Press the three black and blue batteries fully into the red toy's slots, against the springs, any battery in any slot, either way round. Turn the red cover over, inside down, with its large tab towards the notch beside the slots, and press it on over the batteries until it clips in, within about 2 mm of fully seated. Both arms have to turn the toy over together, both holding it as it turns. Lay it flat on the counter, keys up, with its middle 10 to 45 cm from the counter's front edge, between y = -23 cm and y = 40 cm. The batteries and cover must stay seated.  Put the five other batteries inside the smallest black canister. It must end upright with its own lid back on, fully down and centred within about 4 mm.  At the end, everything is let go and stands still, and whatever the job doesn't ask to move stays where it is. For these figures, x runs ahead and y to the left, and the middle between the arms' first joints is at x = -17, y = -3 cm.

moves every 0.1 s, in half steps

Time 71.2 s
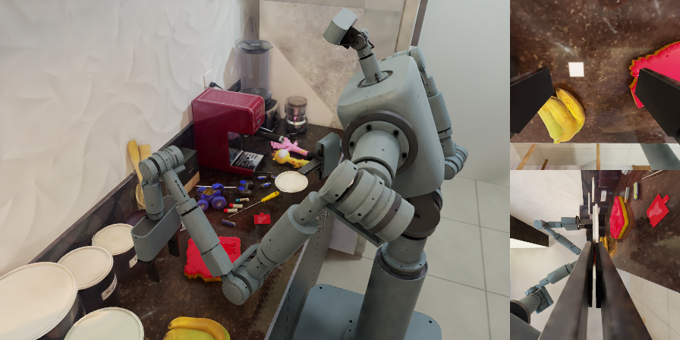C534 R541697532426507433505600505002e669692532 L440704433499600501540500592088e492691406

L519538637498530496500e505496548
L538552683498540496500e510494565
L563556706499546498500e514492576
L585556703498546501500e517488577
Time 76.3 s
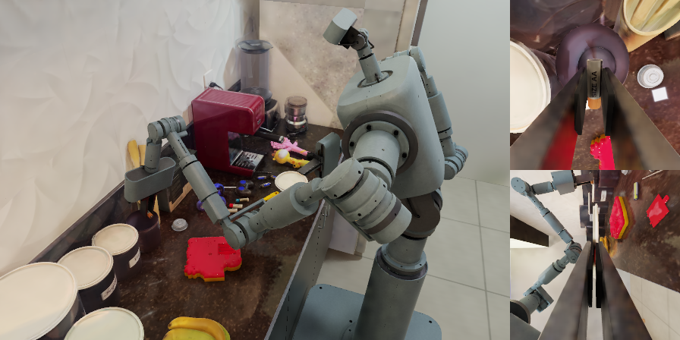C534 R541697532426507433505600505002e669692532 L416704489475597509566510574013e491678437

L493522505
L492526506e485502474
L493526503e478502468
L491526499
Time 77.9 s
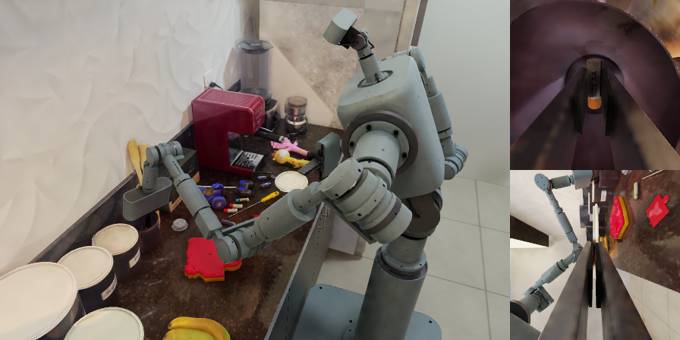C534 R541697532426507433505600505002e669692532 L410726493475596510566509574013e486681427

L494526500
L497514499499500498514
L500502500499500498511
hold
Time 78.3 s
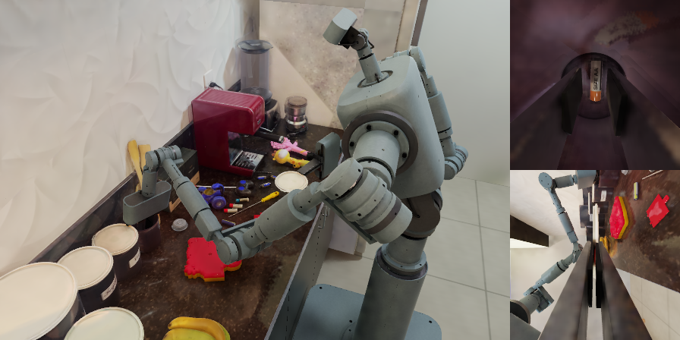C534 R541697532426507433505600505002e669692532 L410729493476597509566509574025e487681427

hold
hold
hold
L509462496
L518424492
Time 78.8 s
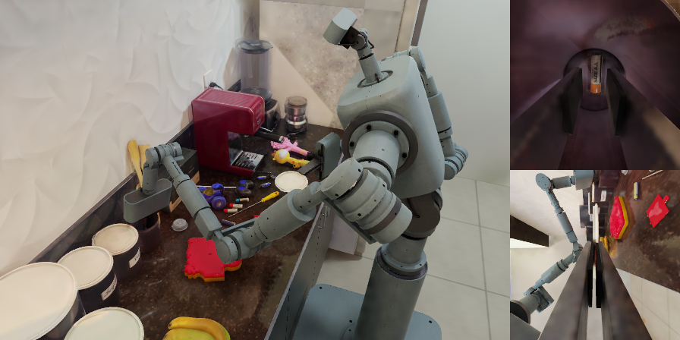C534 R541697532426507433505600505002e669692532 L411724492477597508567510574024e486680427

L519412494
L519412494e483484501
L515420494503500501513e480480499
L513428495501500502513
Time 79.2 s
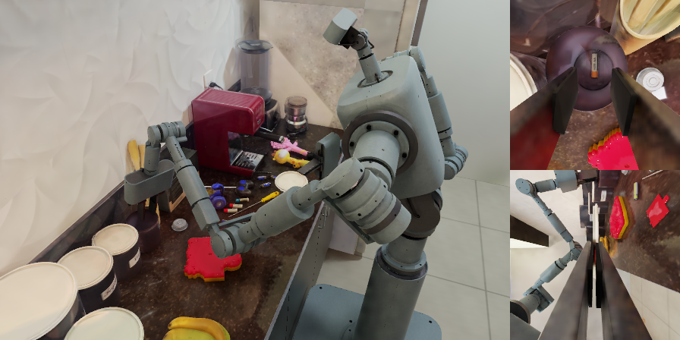C534 R541697532426507433505600505002e669692532 L415707491477597510567509574034e483677428

L506460498
L501492502
hold
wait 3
L506502504e500502500
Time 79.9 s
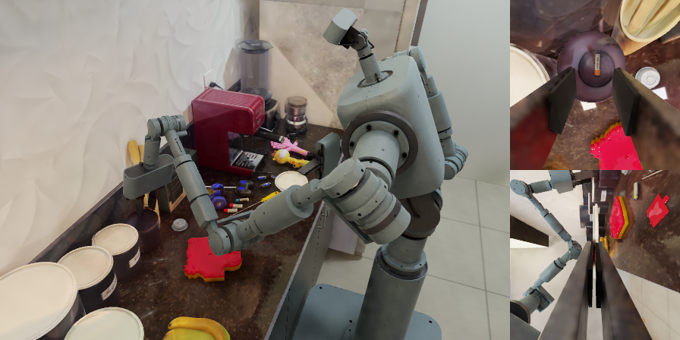C534 R541697532426507433505600505002e669692532 L415702490476597509566510574037e482675429

L521508513501496497500e503504501
L541516526501494493500e506506504
L564522539503492490500e509508505
L581530545503488490500e513512505
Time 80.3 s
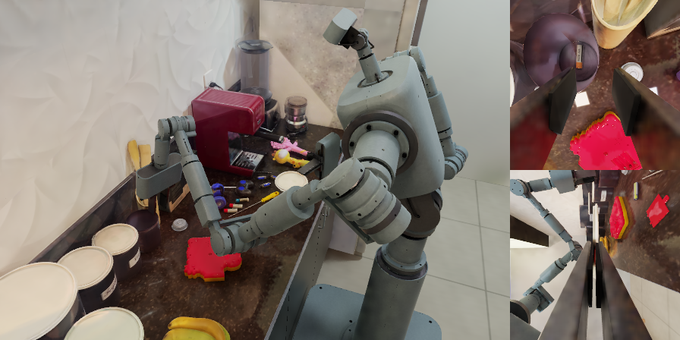C534 R541697532426507433505600505002e669692532 L426706497480598509561505579037e483677429

L594536546500488489500e516514508
L607538545498488486500e517514510
L615538543497486486500e517514510
L618540536495486487500e519514509
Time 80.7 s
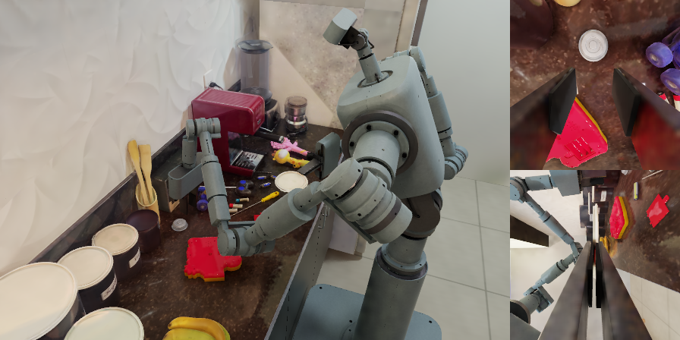C534 R541697532426507433505600505002e669692532 L449714506489599506552500586037e487680431

L617538527495488487500e520516507
L612534521495488489500e518514508
L600530513494490490500e518512506
L583526507494492492500e514510507
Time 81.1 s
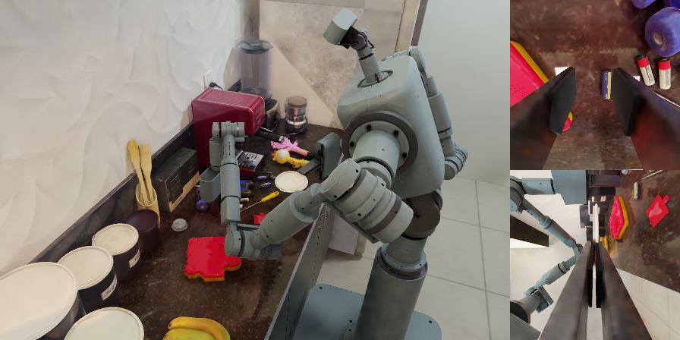C534 R541697532426507433505600505002e669692532 L472721510497600501543500590037e491682433

L561518505495494493500e510508504
L535510501e506504504
L513502501e503502501
hold
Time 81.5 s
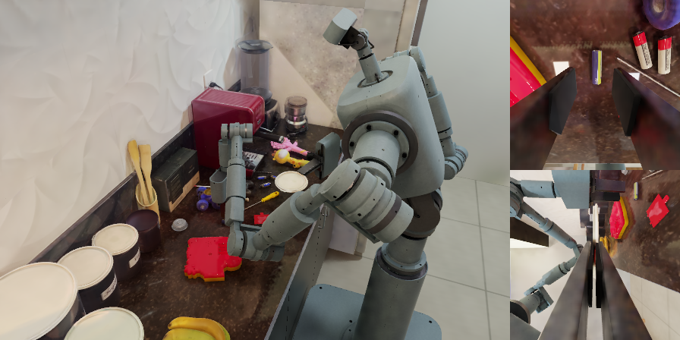C534 R541697532426507433505600505002e669692532 L479723510500600499542501591037e492683434

hold
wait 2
L502512499500498500494
L504524500500498500494
L505528502
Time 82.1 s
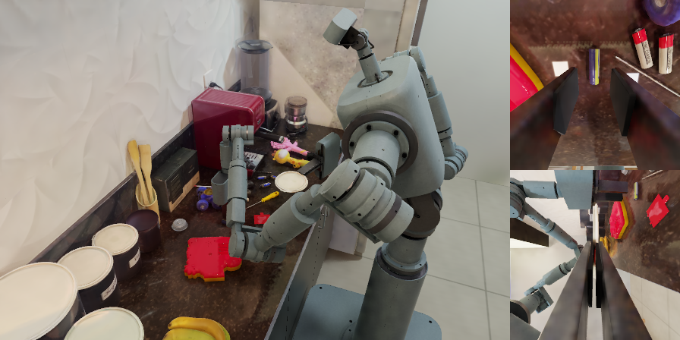C534 R541697532426507433505600505002e669692532 L480726511500600500542500591033e493684433

L505528502
L504522500e520516501
L502522499e522516500
L502526499
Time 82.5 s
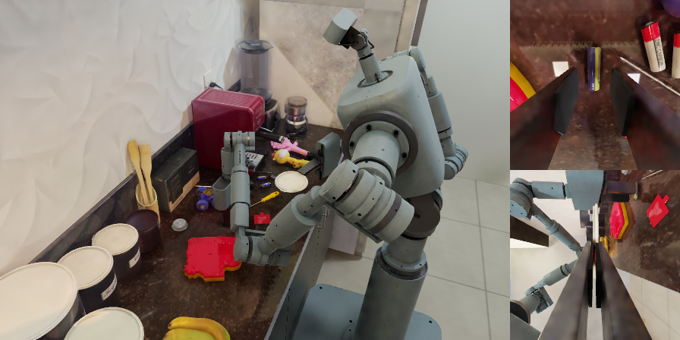C534 R541697532426507433505600505002e669692532 L480731511499600499541501591033e496687432

L502526499
L500528500
L500522500
L501510497500500500468
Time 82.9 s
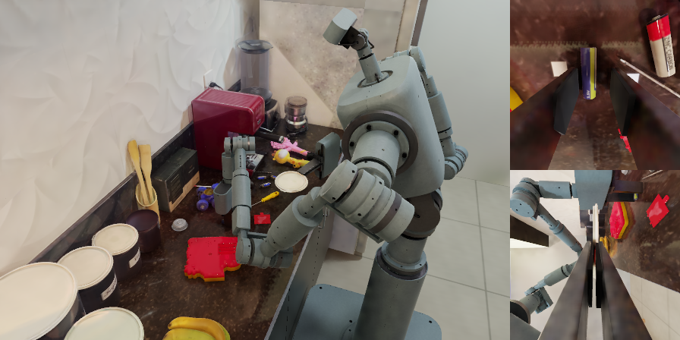C534 R541697532426507433505600505002e669692532 L481736511500600500541500591024e497688432

L499502498500500500468
L500500500500500500486
L500500500500500500489
L500500500500500500489
L500500500500500500489
L500486500
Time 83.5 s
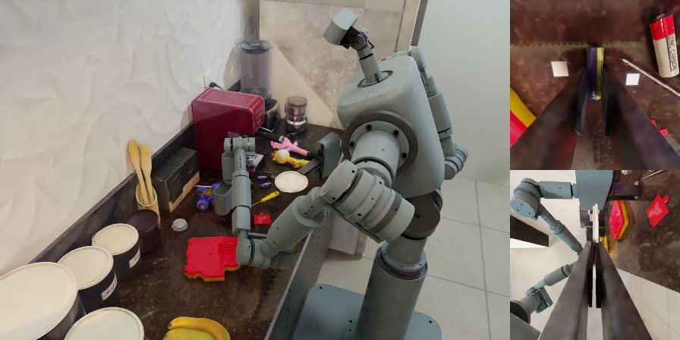C534 R541697532426507433505600505002e669692532 L481736511500600500541500591013e497689431

L500472500
L499438503
L499406503
L500440504
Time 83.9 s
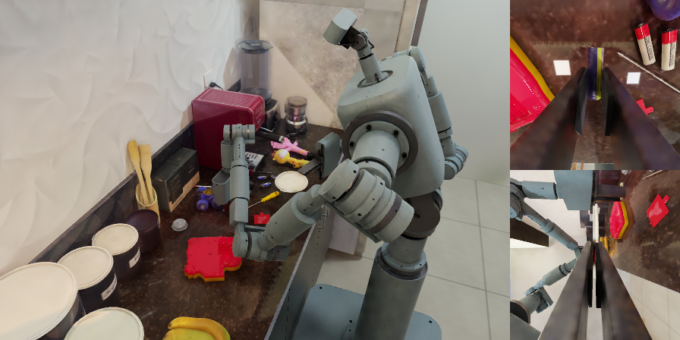C534 R541697532426507433505600505002e669692532 L480723511500600499541501591013e495685435

L499486503
hold
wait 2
L486496502501500502490e498498501
L445488499506502508490e494498496
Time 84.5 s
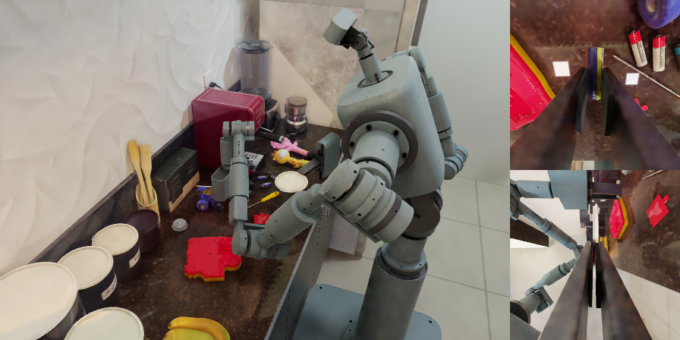C534 R541697532426507433505600505002e669692532 L478721511498600500542500591013e494684435

L397476492509502516490e491498489
L359466478509502522490e488498486
L337458461509502527490e488498481
L328454439504502531490e487498479
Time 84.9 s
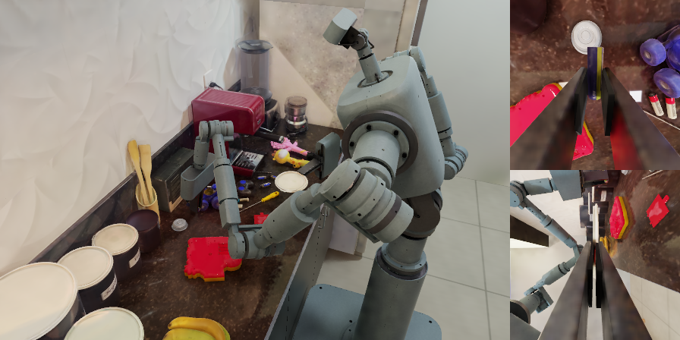C534 R541697532426507433505600505002e669692532 L451715507483598507544501590013e493684433

L340452425499500529490e488498481
L363456420497498525490e489498485
L398464430495500519490e493498488
L440480453496500510490e495498493
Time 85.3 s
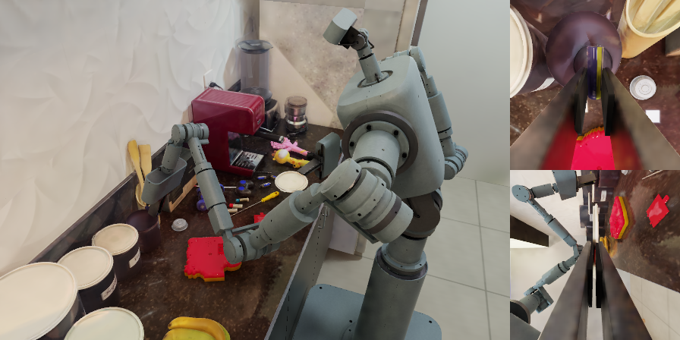C534 R541697532426507433505600505002e669692532 L420705490464593505544512589013e490683429

L478492483e498500496
L497498497
hold
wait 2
L494510500499500498490
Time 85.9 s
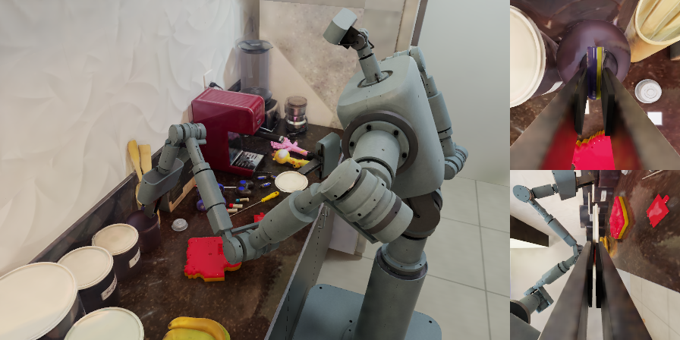C534 R541697532426507433505600505002e669692532 L418705489463593504544513589013e490683429

L487520501500500496490
L485524500500500494490
L485522500500500494490
L487522499500500494490e481488491
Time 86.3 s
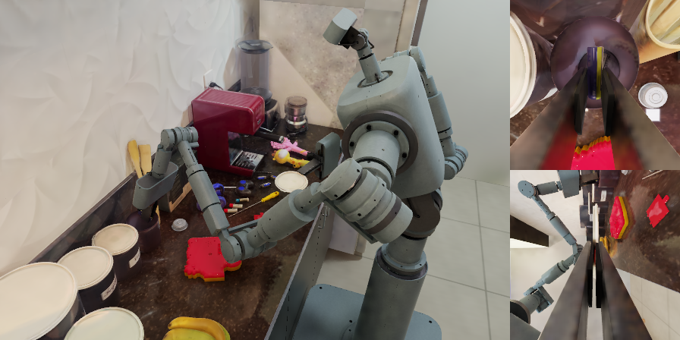C534 R541697532426507433505600505002e669692532 L415710489468595505545511589013e489682429

L487522501498500494490e480486489
L486522497
L491524499
L494526500
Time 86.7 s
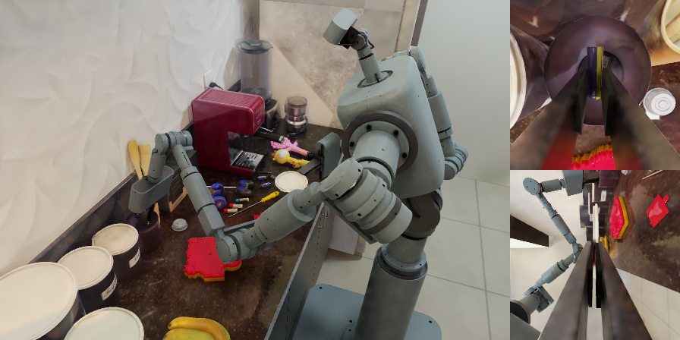C534 R541697532426507433505600505002e669692532 L413714489469595504545511589013e486681427

L492528501
L494528500
L493524499
L491524499
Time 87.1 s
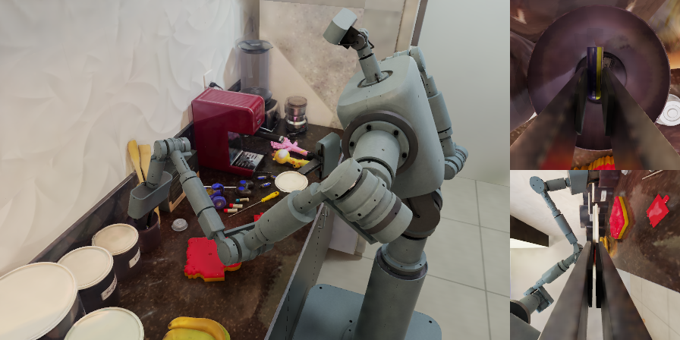C534 R541697532426507433505600505002e669692532 L411720490469595504545511589013e487682426

L493526499
L494528500
L492528501e494500490
L494526500e494498490
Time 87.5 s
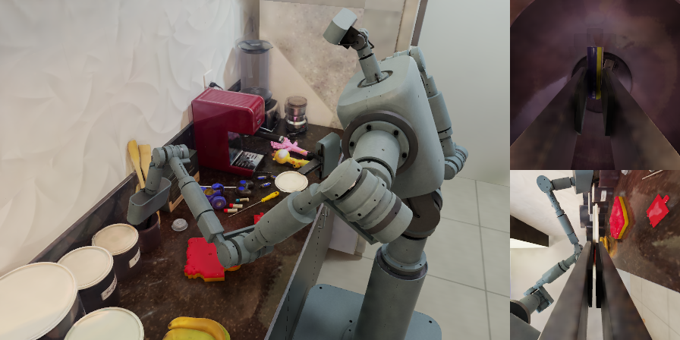C534 R541697532426507433505600505002e669692532 L409726490469595504545511589013e487682425

L493524499
L496514500500498500514
L499504498500498500510
hold
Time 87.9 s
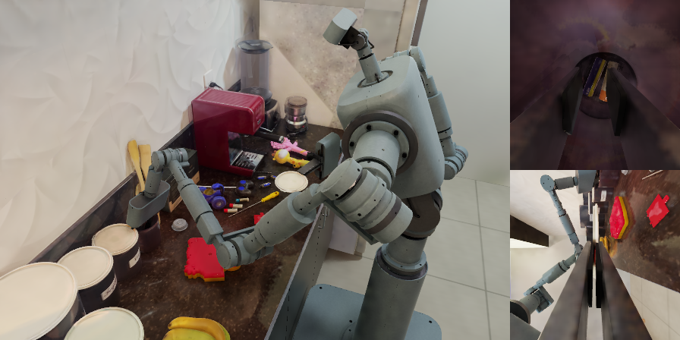C534 R541697532426507433505600505002e669692532 L408728490469595504544511589024e487682424

hold
hold
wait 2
L513462499
L525424498
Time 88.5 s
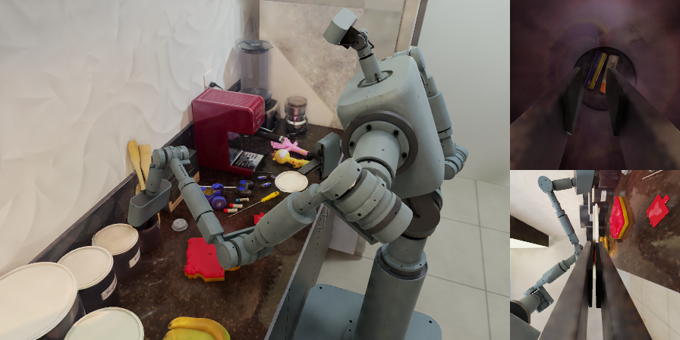C534 R541697532426507433505600505002e669692532 L410724488470595503544511589023e486682425

L525416498
L525414498
L522422500502502499513
L518430501502502499513
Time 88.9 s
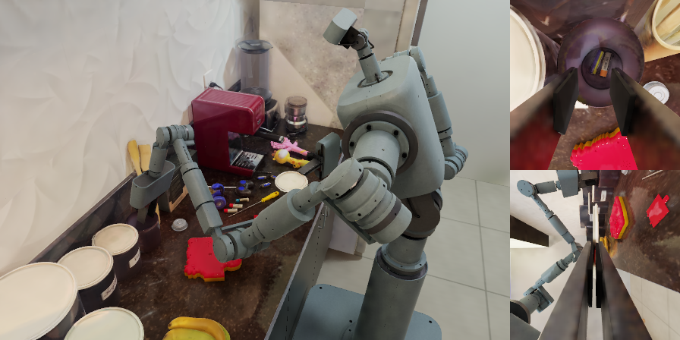C534 R541697532426507433505600505002e669692532 L415706488470595503544511589035e484679427

L508460503
L501490502
hold
hold
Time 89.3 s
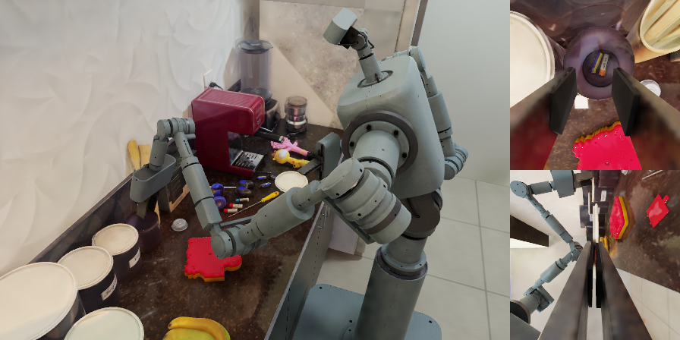C534 R541697532426507433505600505002e669692532 L416702488469595504544511589036e484677428

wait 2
L502500506e501498502
L510502520502498499500e500498504
L521508535506494498500e501498508
L532510552508494494500e502496510
L544514566510494492500e502494514
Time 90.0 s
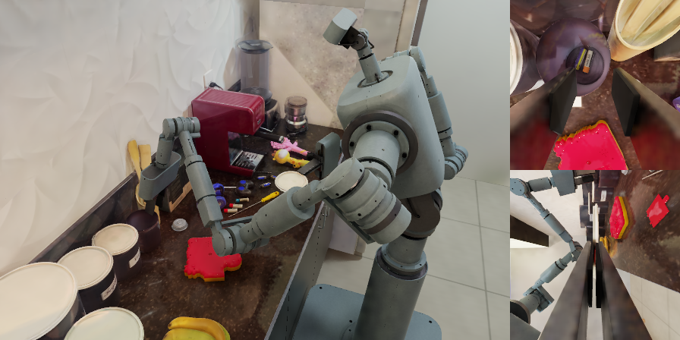C534 R541697532426507433505600505002e669692532 L422705497473596507540505591036e484677430

L556518574511490491500e502494516
L565518579513488488500e503494518
L575520584514488486500e502492521
L586522584512486482500e503490523
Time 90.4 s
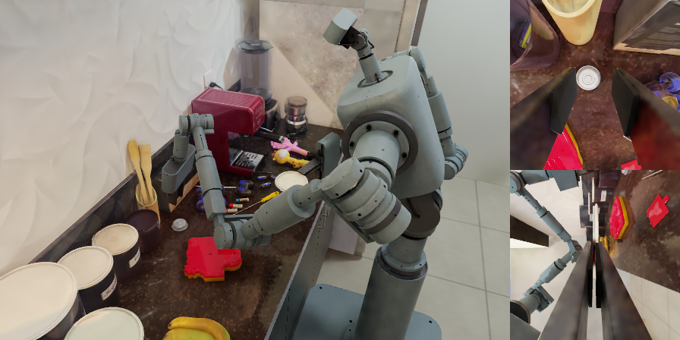C534 R541697532426507433505600505002e669692532 L437709515481597515530492595036e484675434

L594524580509484481500e504488524
L597524577508482482500e504488526
L602524568505482481500e506488526
L602524560502482480500e505490524
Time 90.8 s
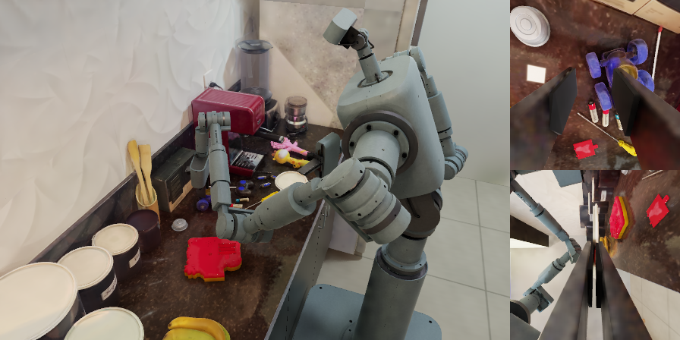C534 R541697532426507433505600505002e669692532 L458715531494598518514483598036e486673439

L602524553502482480500e507490523
L596522545501482480500e506490519
L588520535497482482500e506490519
L580518527498482484500e505492517
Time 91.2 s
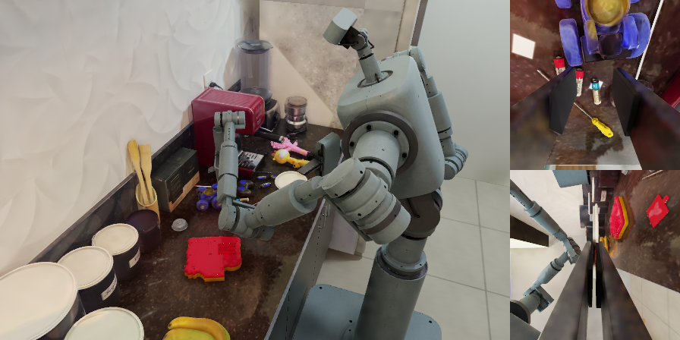C534 R541697532426507433505600505002e669692532 L479720540506598518496482598036e487671444

L569516521497486486500e505494513
L555514514495490489500e505494511
L539510510497490493500e503496507
L521504504498494496500e502498504
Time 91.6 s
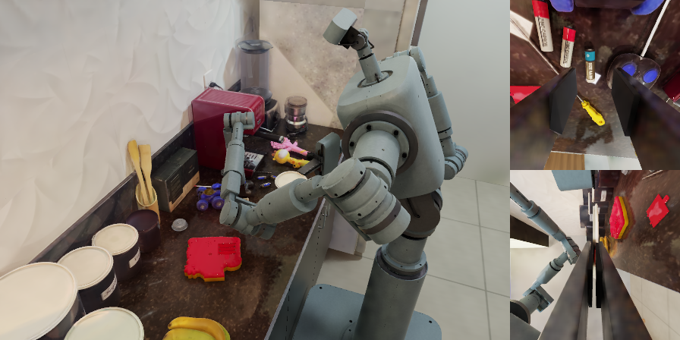C534 R541697532426507433505600505002e669692532 L489722543511598516487485598036e488669446

L507500501e500500500
hold
hold
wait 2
L501512502497500499488
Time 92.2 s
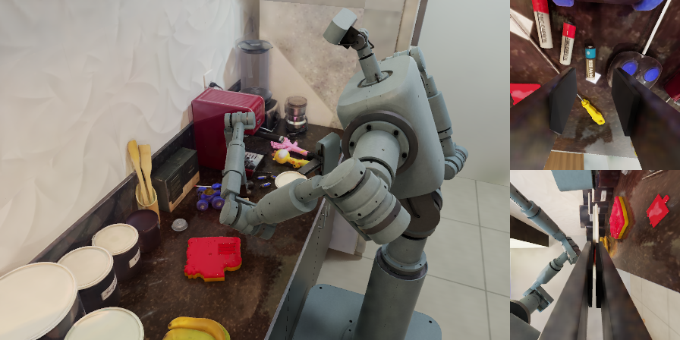C534 R541697532426507433505600505002e669692532 L490723543512598516486486598033e488670447

L501524502494500500488
L501528502493500499500e536516524
L502526504493500499500e544520527
L508526503493500499500
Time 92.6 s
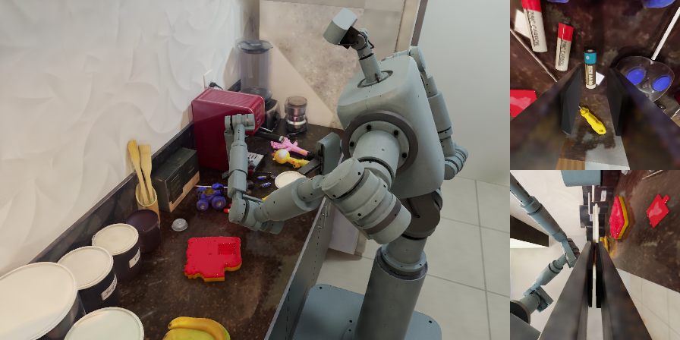C534 R541697532426507433505600505002e669692532 L490727544512599511486490599026e493671451

L505526502
L500528500
L500528500e525520503
L499528498e528522504
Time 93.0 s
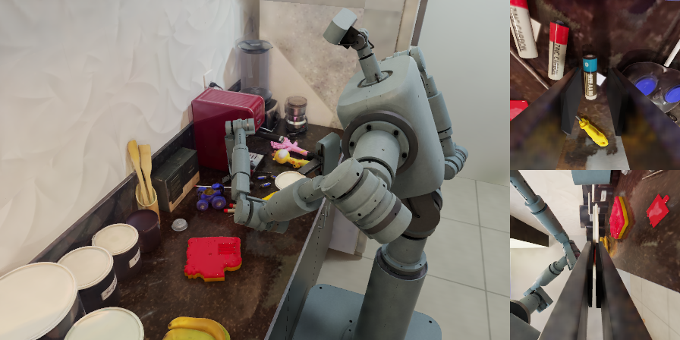C534 R541697532426507433505600505002e669692532 L490734544511599510486492599026e496673452

L504522500
L502510499499500498475
L500502500500500500475
L501500502500500500488
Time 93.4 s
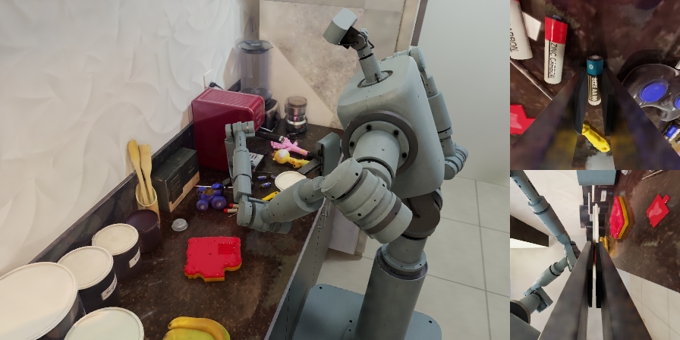C534 R541697532426507433505600505002e669692532 L490736544512599509486492599013e498674452

L500500500500500500489
L500500500500500500489
L500486500
L500472500
L500444500
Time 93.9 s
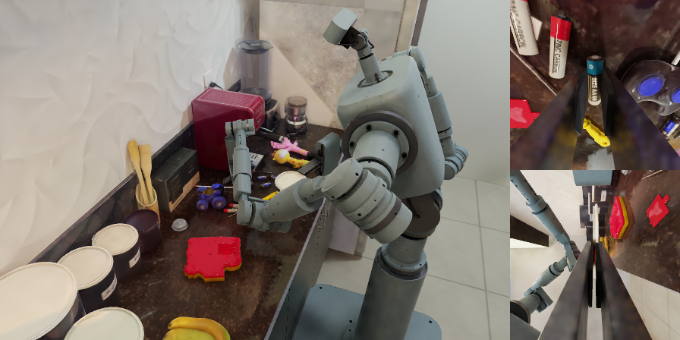C534 R541697532426507433505600505002e669692532 L490732543513599509486493599013e497673453

L501422502
L497414503
L497414503
L500452504
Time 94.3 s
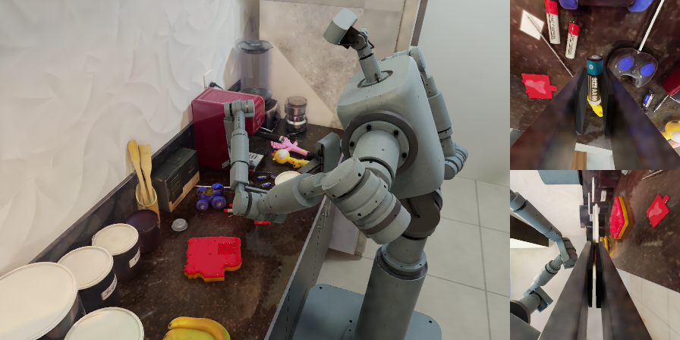C534 R541697532426507433505600505002e669692532 L490715544512599509486493599013e495668455

L499488503
hold
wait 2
L496498500503500501490e499502498
L480496498505504502490e497506493
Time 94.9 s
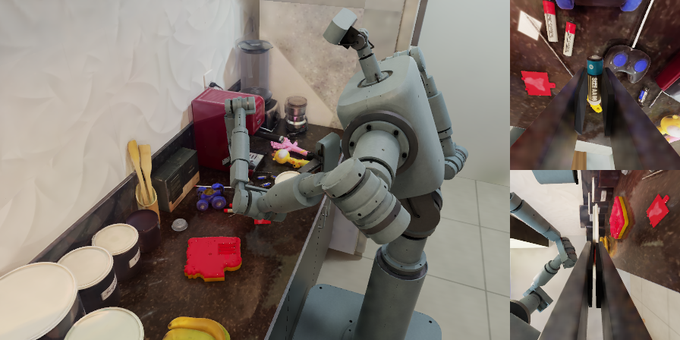C534 R541697532426507433505600505002e669692532 L491714544512599510487491599013e495667456

L460494493506508504490e497510488
L442490485509510507490e494516481
L424488479513512510490e493522473
L408488466514512514490e493526468
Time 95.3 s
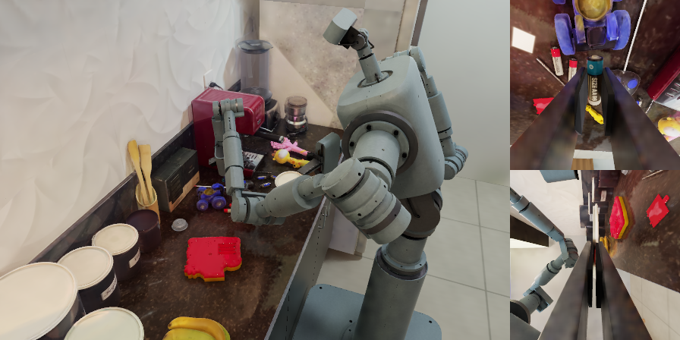C534 R541697532426507433505600505002e669692532 L475711541507598518497482598013e494671451

L397486454513512516490e494528464
L385488441511512517490e495526461
L380488430508512520490e495526461
L378486414505510524490e496528458
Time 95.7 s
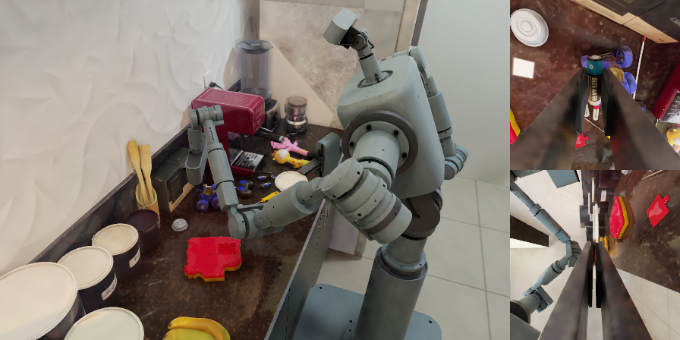C534 R541697532426507433505600505002e669692532 L450708527494596526511475596013e493677442

L380486402503508523490e498528458
L388490395500506522490e499526460
L397490391498506522490e500524459
L410492392495504519490e502522462
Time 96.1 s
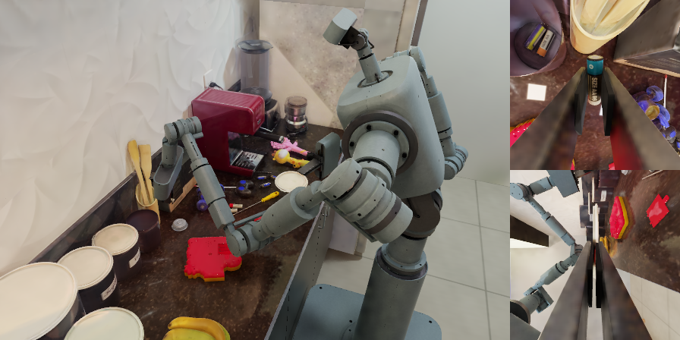C534 R541697532426507433505600505002e669692532 L426705505479594526521478595013e492682434

L427492400494502518490e502518469
L443492415495502513490e502516473
L460496434495500509490e501510482
L478498463498500505490e502508488
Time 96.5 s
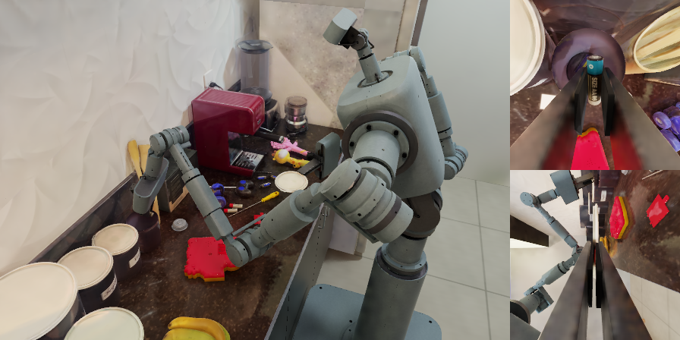C534 R541697532426507433505600505002e669692532 L415704488471593523524484596013e493685429

L495500487e502504495
hold
hold
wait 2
L496510502
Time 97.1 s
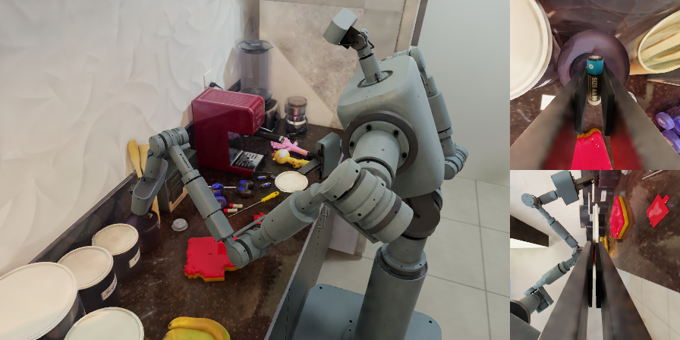C534 R541697532426507433505600505002e669692532 L415704488470593523524484596013e493686428

L493522505
L494526507
L494528507e489504472
L493526505e486504467
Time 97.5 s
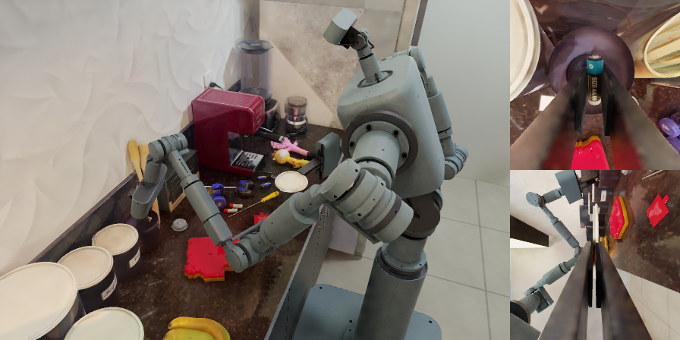C534 R541697532426507433505600505002e669692532 L413709489471593523524484596013e492686426

L492526501
L493526505
L496526506
L496526506
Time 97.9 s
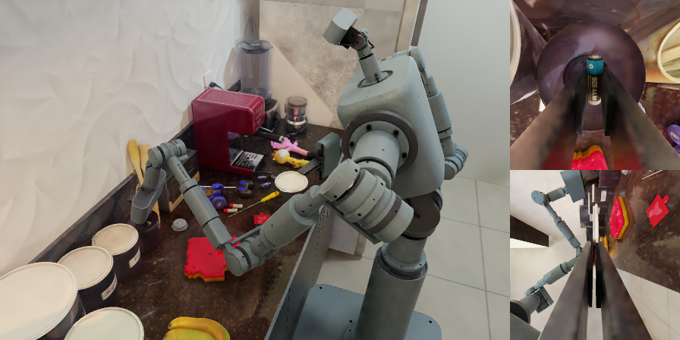C534 R541697532426507433505600505002e669692532 L412715490471593523524484596013e492687424

L493526505e492500482
L493526505e489500479
L491526504
L491524504
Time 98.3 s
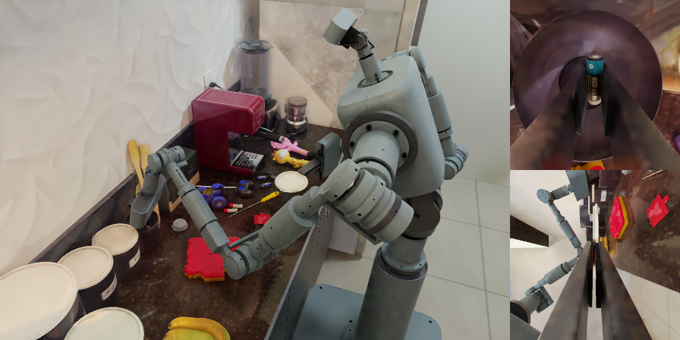C534 R541697532426507433505600505002e669692532 L410720491470593523524484596013e491687421

L493526505
L494526507
L493524505
L496514502500500500514
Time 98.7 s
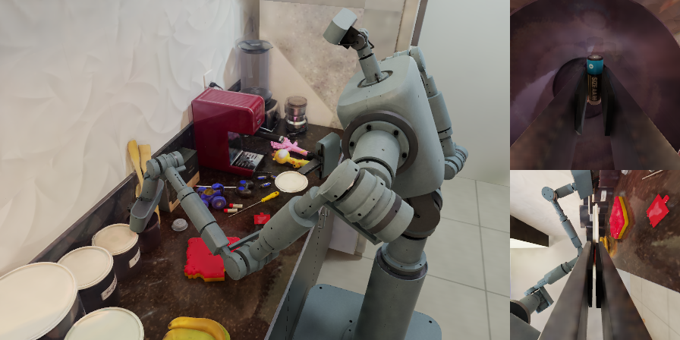C534 R541697532426507433505600505002e669692532 L408725492471593523524484596013e491688421

L500504500500500500511e494498492
Le494498492
hold
hold
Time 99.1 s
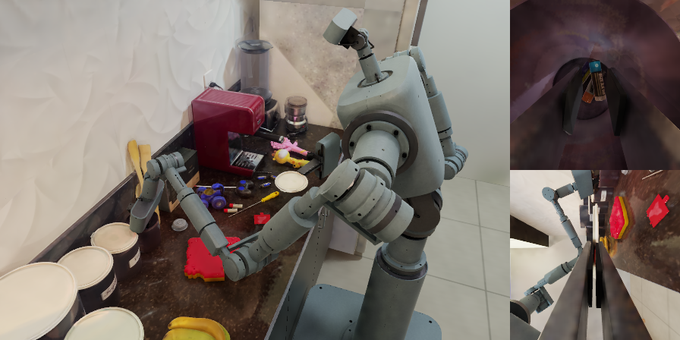C534 R541697532426507433505600505002e669692532 L408725492470593523524484596024e491688420

hold
L511464491
L523426482
L525416483
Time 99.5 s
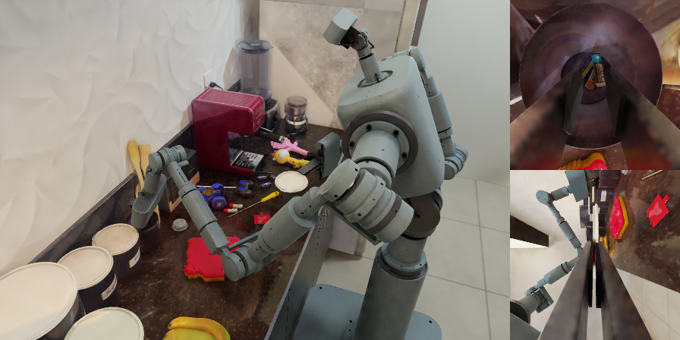C534 R541697532426507433505600505002e669692532 L412719490471593522524485596024e491687420

L524414484
L520422485501500502512
L516430487501500502512
L508462494
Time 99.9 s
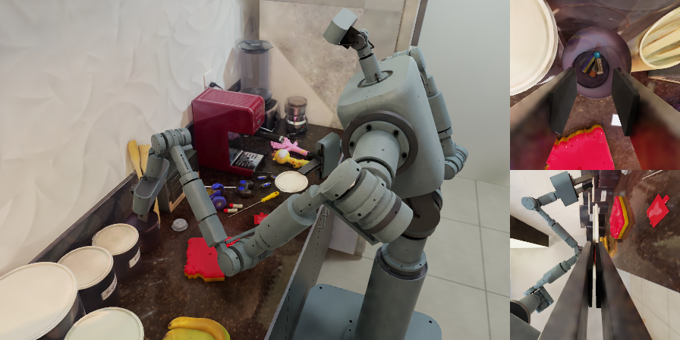C534 R541697532426507433505600505002e669692532 L416701486470593522524485596036e488684421

L501490502
hold
hold
L505502507e501500502
L523510523498498496500e504500509
